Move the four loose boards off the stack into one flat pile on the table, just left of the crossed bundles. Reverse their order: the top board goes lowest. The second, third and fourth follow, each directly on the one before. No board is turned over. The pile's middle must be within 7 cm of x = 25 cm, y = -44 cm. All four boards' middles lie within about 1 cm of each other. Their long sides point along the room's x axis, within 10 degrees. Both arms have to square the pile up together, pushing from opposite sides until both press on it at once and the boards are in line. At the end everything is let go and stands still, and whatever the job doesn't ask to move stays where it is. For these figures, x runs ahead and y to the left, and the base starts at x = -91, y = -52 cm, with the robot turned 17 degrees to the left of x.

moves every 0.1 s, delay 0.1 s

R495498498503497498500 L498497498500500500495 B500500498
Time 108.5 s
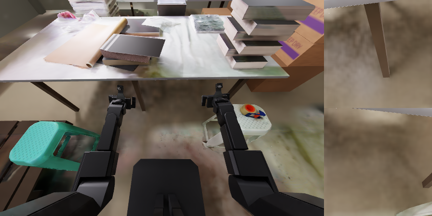C559 R576625351511552585599484498099e580603233 L438627351492553584599514500099e431604233

R489495498505493496500 L497492497500501499495
R481495493507489493490 L494486494501501499488
R478492491510487491490 L489481492501501499491
R478491489511486491489 L490480491501501499486
R477491490511485491495 L489478492502501500491
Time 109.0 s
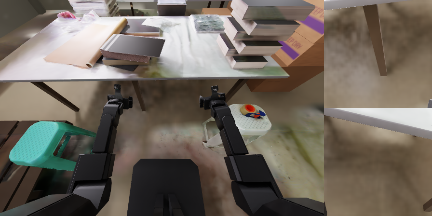C559 R567621350501539592597476509087e582602230 L436623349495554584599513498082e429603231

R477491490511485490491 L491479491502501499486
R477491491511486490494 L490480490502501499491
R476491490510486491490 L490480490501501498486
R475492490510485491494 L490480491501501499491
R476491490511485490491 L490479492502501500486
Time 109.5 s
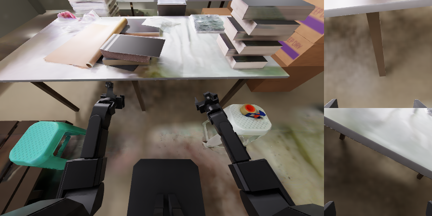C559 R555616346482520596588459525072e587601226 L432615344499553585599510495059e424602227

R476493490511486490494 L490480491501501499491
R475493489511486491490 L490480490501501499486
R475494489510486491494 L490479491502501500491
R477494490510486491491 L491479490502501499487
R477492491511485491494 L491480490501501499491
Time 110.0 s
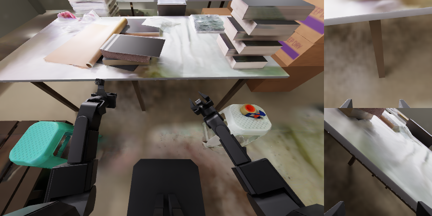C559 R542611341460505592572440535056e592598227 L428606340502553585599508493035e419600224

R477491492511486490490 L490480490501501499486
R478490495512486490494 L490480491501501499491
R477490495512486491491 L490480491501501500487
R477492495511486491494 L491480491502502500491
R478494494511486491490 L491480490502502499490
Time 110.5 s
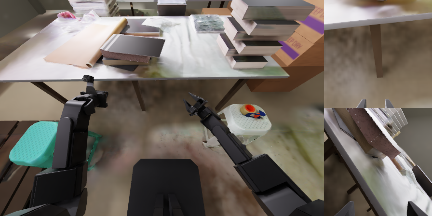C559 R528606336438493578553423536041e595596232 L424597336506552585599506490012e414597221

R479495495511487490493 L490481490501501499495
R480496495511487490500 L491480490501501500495
R479495494511486490500 L492480491
R479496495511487490500 L492481490501501500500
R480495495511487490500 L492481490501502499500
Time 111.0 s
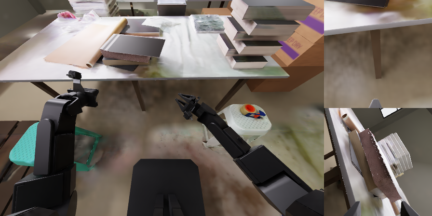C559 R515601332420489558533410529032e597594240 L420589332509552585599504488000e409594219

R479496495511487490500 L491480490
R480496495511486490500 L490480490501501500500
R480496495511487491500 L492481491
R483497496510489491500 L492484491501501500500
R489500498506492493500 L495488493
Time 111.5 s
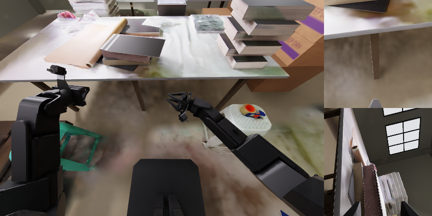C559 R503596327407491535515402515032e597591251 L416580328512551585599502485000e404591217

R491500499506493494500 L496490494
R491501499506494494500 L497491495500501499500
R492501500505495495500 L497491495
R493500500504495496500 L496493496
R494501501503496496500 L499494496
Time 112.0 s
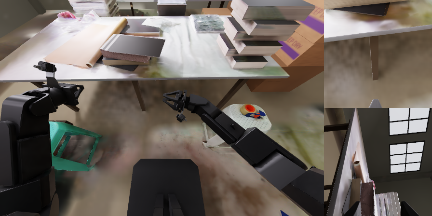C559 R498594325403495524507400506032e597589257 L414576326513550585599501484000e401589216

R496502502502498497500 L499495497
R496502501503497497500 L498494496501501500500
R494503499503496496500 L499495496
R493501501503496496500 L497495496
R495500502503498497500 L499496497
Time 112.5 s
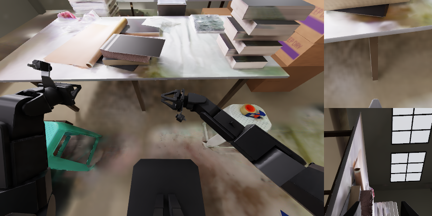C559 R496594324402498518502400502032e597588259 L413574325514550585599500483000e400588215

R497502503 L500497498
R498503501 L501499498
R498503501 L501499498
R498503501 L501499498
R498503501 L501499499
R498502502
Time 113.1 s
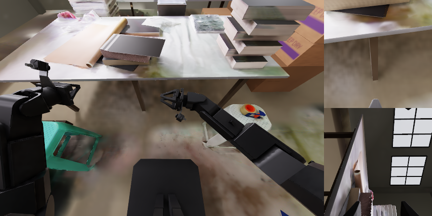C559 R495594324401499516501400500032e597587261 L412573324514550585599501483000e399588215

R499501502
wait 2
B505499500
B510499500
B515498500
B518497499
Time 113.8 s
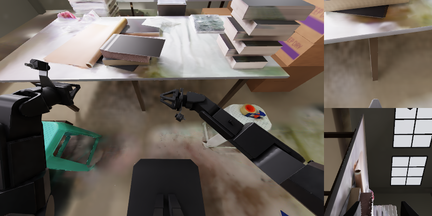C559 R495594325401500516500400500032e596587262 L413573325515550585599501483000e399588215

B520497499
B520496500
B520496500
B520496500
B520496500
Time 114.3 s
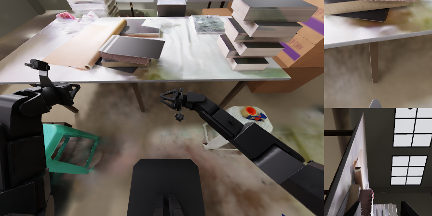C560 R498600325402500518500400500032e598593260 L415579325515550585598501482000e401594216

B520496499
B520496500
B520496500
B520496500
B520496500
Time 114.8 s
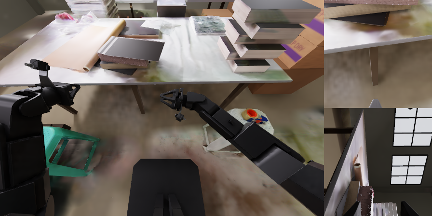C559 R495598324401500515500400500032e598591262 L413577322513550586599501484000e402592213

B520496499
B520496499
B520496500
B520496500
B520496500
